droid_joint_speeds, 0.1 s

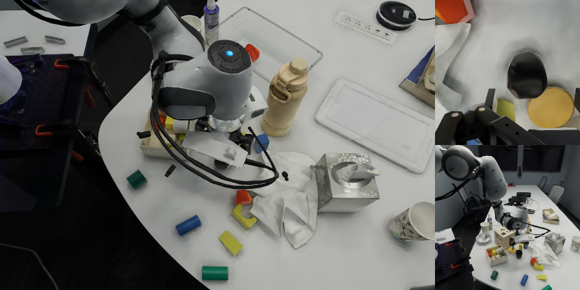R joints -29 49 12 -110 -23 156 -66, 570 -148 76, -1 1 -100, -91 42 1, 86. Camera 538 -476 745, 2 45 -89, 100 -5 0

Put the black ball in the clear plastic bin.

[0.00, 0.01, 0.01, 0.00, -0.02, 0.00, 0.02, 0.03]
